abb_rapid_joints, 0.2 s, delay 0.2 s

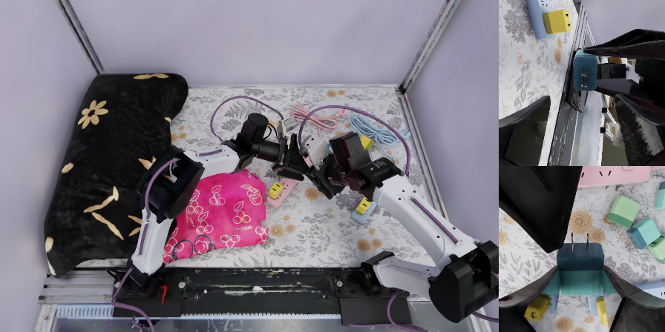R joints 25 67 53 -42 -6 -24, 251 -182 153, 48 33 -82, 74 -65 17, 41. L joints -39 122 78 21 60 -56, 280 -129 152, -19 -96 -22, -29 -16 94, 69. Camera -178 19 964, 51 1 -86, 0 -100 -1
T_ROB_R: MoveAbsJ [25.3,66.5,53.1,-42.2,-5.5,-24.2], vmax, fine, tool0;
T_ROB_R: g_MoveTo 40.8;
T_ROB_L: MoveAbsJ [-38.9,121.8,77.5,21.1,60.0,-56.2], vmax, fine, tool0;
T_ROB_L: g_MoveTo 69.0;

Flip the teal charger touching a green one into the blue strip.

T_ROB_R: MoveAbsJ [31.1,70.5,55.7,-39.4,-3.6,-21.3], vmax, fine, tool0;
T_ROB_R: g_MoveTo 26.8;
T_ROB_L: MoveAbsJ [-38.9,121.8,77.5,21.2,60.2,-56.2], vmax, fine, tool0;
T_ROB_L: g_MoveTo 54.5;
